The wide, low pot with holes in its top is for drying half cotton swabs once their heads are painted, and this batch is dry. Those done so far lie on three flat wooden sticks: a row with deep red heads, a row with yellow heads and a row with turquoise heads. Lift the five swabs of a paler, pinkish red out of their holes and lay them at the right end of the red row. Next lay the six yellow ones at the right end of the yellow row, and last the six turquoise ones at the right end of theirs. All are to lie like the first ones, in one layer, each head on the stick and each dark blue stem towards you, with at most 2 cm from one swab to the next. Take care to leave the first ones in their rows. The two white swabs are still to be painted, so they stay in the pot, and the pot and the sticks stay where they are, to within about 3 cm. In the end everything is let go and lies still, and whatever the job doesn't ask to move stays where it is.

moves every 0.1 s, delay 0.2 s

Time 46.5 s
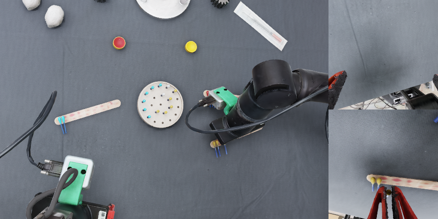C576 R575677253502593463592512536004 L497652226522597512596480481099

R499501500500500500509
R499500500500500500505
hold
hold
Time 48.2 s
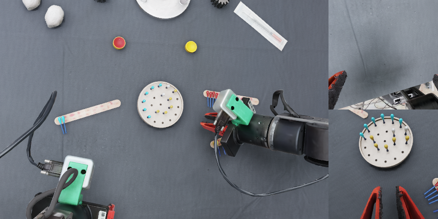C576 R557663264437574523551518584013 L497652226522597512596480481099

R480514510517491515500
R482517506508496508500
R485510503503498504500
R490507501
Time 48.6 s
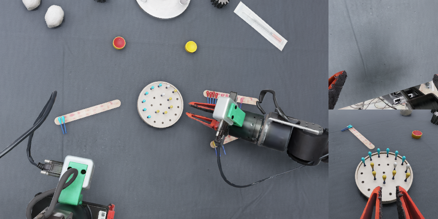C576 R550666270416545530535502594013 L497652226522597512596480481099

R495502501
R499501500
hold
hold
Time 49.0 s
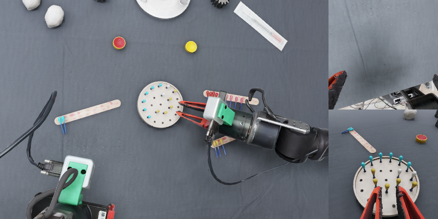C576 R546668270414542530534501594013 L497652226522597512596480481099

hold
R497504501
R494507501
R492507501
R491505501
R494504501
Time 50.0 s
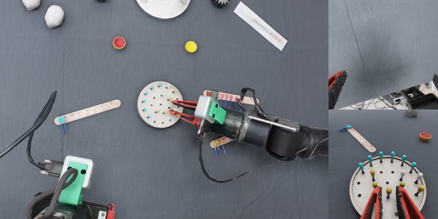C576 R543671271414542530534501594009 L497652226522597512596480481099

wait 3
R501498500
R502496501
R501494501
R500492501
R500489501
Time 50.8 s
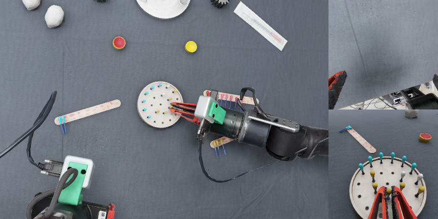C576 R543671271414542530534501594004 L497652226522597512596480481099

R500488501
R500485501
R500482501
R509476498495504494497
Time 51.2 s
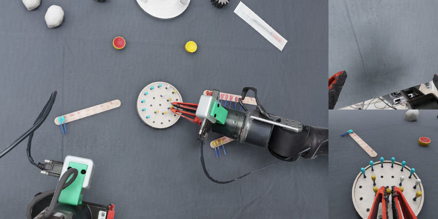C576 R543668271414542530534502594004 L497652226522597512596480481099

R519473495489508489497
R531478488481512483497
R540491484474517476497
R539496483472518474497
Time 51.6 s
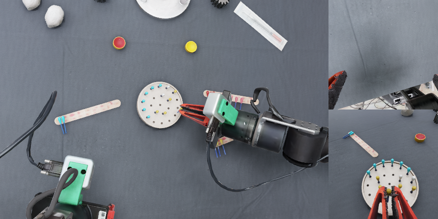C576 R547661268422555530542510590004 L497652226522597512596480481099

R532495484473517475497
R530497485473517475497
R530499485472516475497
R532509486473516476497
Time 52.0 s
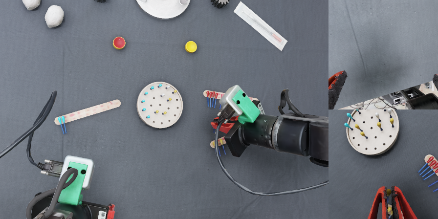C576 R565662261458589515572522566004 L497652226522597512596480481099

R532516486475516477497
R518522491484510485497
R503525498493504493497
R498519498497501498497
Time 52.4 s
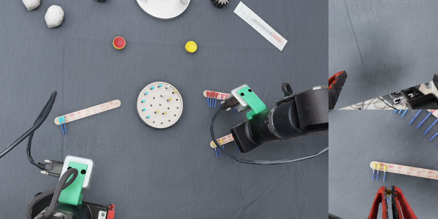C576 R578667255491599486591514540004 L497652226522597512596480481099

R498511498
R499504500
hold
hold
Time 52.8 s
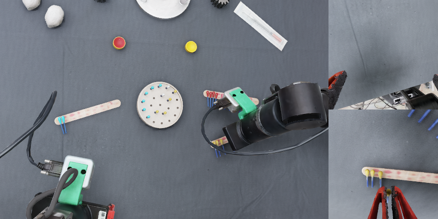C576 R578673254494598482592512537004 L497652226522597512596480481099

hold
hold
R499504500
R499509500
R499511499
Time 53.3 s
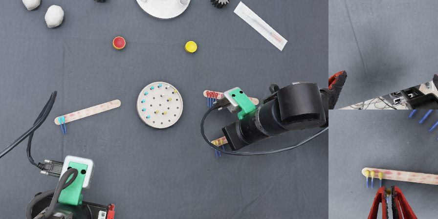C576 R578674255494598482592512537004 L497652226522597512596480481099

R499510499
R499506499
R499504499
R499502500500500501514
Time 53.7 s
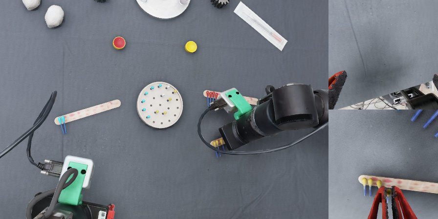C576 R578677254494598482592512537004 L497652226522597512596480481099

R499501500500500501510
R500500500500500500505
hold
hold
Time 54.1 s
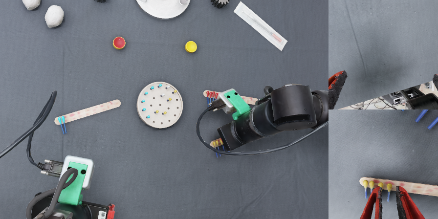C576 R577678254494598482592513537014 L497652226522597512596480481099

hold
R502492500
R503483500
R492470505511498504500
R482461511522496509500
R467470510530492514500
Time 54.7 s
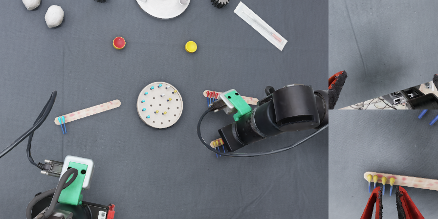C576 R576673255492599487591513538013 L497652226522597512596480481099

R458483510535491516500
R453492505535490517500
R451496503534490517500
R453501504529492514500
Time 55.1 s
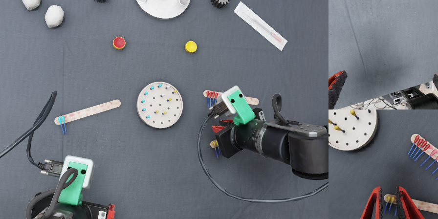C576 R563663262473592528585509552013 L497652226522597512596480481099

R454506504524493512500
R467512506514496508500
R482518504505498504500
R491513505
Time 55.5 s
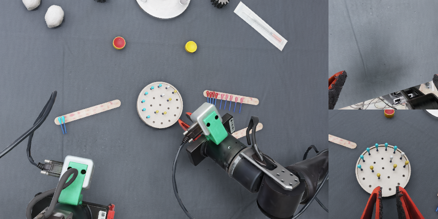C576 R545663264452567557577501564013 L497652226522597512596480481099

R496509504
R498504502
hold
hold
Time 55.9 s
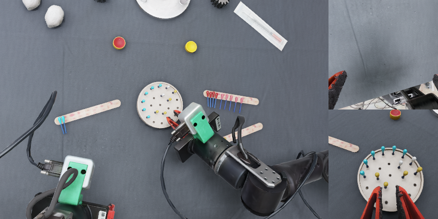C576 R542668266450564558576501565013 L497652226522597512596480481099

hold
R497503501
R495507503
R494508503
R495508503
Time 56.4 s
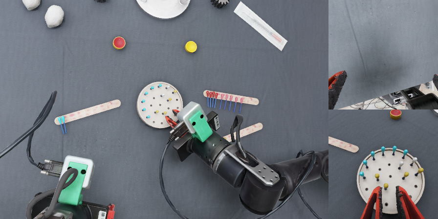C576 R541669267450564558576501565013 L497652226522597512596480481099

R496506502
R498504501
R499502500500500500487
R499501500500500500487
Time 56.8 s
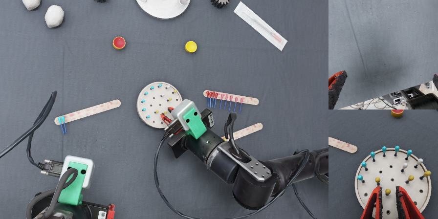C576 R540671268450564558576501565013 L497652226522597512596480481099

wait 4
R500498499
R499495499
R499493500
R499491500
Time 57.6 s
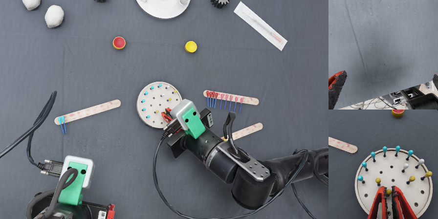C576 R540672268450564558576501565004 L497652226522597512596480481099

R499489501
R499489501
R499486501
R500482501
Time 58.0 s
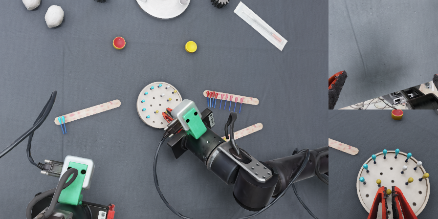C576 R540669268450564558576500565004 L497652226522597512596480481099

R509476499495502498496
R519472497490503495496
R535478494480504490496
R550490490470506485496
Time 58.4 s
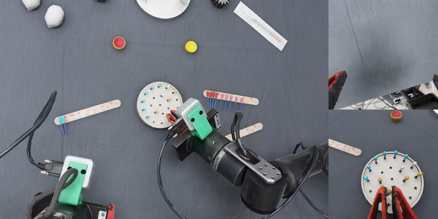C576 R541663266453569554577503564004 L497652226522597512596480481099

R554495494467507482496
R550496497466507482496
R548499496466508482496
R549502494466508481496
